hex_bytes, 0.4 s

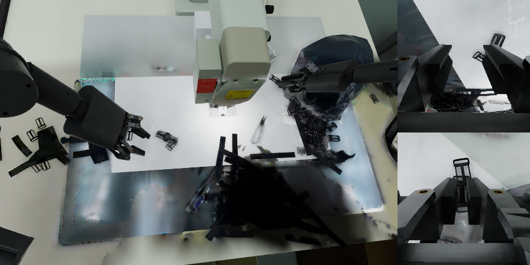R 346 618 371, -40 84 36, 68 1 74, 10. L -98 561 135, 42 91 -9, 21 0 98, 34. Camera 640, 9 95 29, 100 -9 0

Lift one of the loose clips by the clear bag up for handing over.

80F8088037F38227F7D768008008008008008008A2
